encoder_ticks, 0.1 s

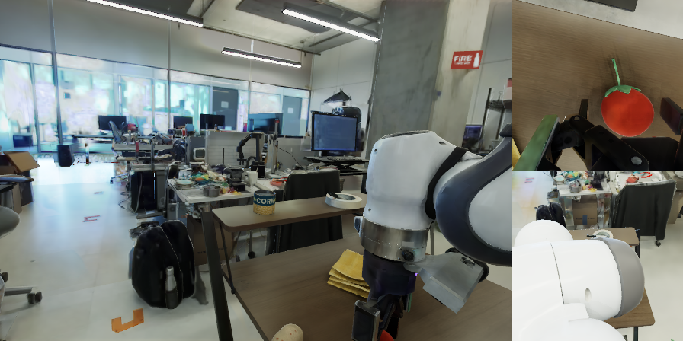R joints 9 42 10 -121 -19 159 19, 504 202 26, -4 0 -100, -26 96 1, 81. Camera 277 547 371, 89 -42 -17, -42 -91 5
2147,2523,2165,673,1827,3860,2265,81

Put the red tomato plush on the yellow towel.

2166,2530,2148,670,1813,3894,2289,39
